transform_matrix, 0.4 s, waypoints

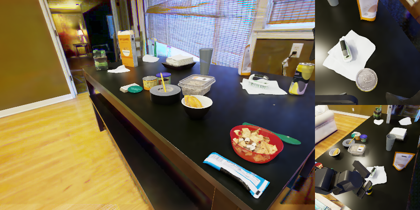R 258 -396 176, 65 -30 -70, -41 -91 0, 74. Camera 157 510 324, 72 -53 -45, -61 -79 -6
matrix: 0.637 -0.414 0.650 0.258 -0.288 -0.910 -0.298 -0.396 0.715 0.003 -0.699 0.176; gripper: 0.074

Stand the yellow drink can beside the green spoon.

matrix: 0.642 -0.415 0.645 0.294 -0.298 -0.910 -0.288 -0.413 0.707 -0.007 -0.708 0.101
